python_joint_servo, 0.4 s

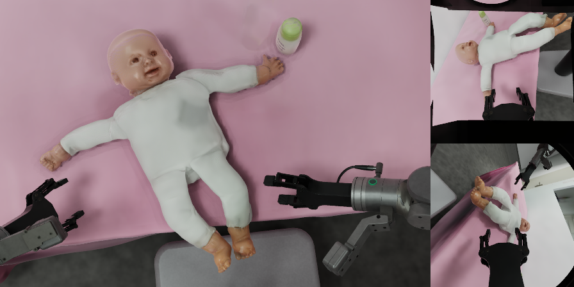R joints 40 71 -91 -112 -35 -18 -6, 272 -74 101, 23 86 -46, 38 36 85, 72. L joints 40 107 25 -105 -31 -31 2, 309 306 81, 47 -61 -64, -88 -28 -37, 60. Camera 185 51 1018, 20 -3 -98, -13 -99 0
right.servo_j([0.695, 1.238, -1.587, -1.954, -0.612, -0.318, -0.113])
right.gripper.move(0.072)
left.servo_j([0.690, 1.859, 0.435, -1.839, -0.545, -0.550, 0.043])
left.gripper.move(0.060)

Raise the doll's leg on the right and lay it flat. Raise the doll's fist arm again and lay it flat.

right.servo_j([0.596, 1.172, -1.654, -1.824, -0.933, -0.321, -0.432])
left.servo_j([0.695, 1.846, 0.291, -1.696, -0.878, -0.462, -0.343])
